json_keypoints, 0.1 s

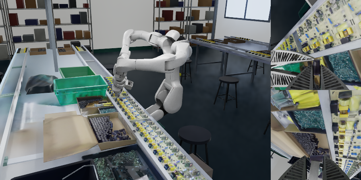R 455 19 172, 40 72 -57, -91 25 -32, 38. L 463 44 171, -9 -67 -73, 40 65 -65, 15. Camera 912 1686 826, -32 -88 -34, -94 34 0
{"right": {"points": [406.9, -66.4, 241.2, 481.4, 12.1, 181.7, 428.0, 26.8, 162.9]}, "left": {"points": [473.6, 125.1, 258.7, 469.6, 55.8, 159.3, 455.6, 32.8, 182.1]}}

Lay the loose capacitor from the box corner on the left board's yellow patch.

{"right": {"points": [404.7, -66.1, 238.9, 479.4, 12.0, 178.7, 424.2, 27.6, 160.5]}, "left": {"points": [473.3, 125.2, 258.7, 466.4, 51.0, 164.1, 458.4, 37.8, 177.2]}}
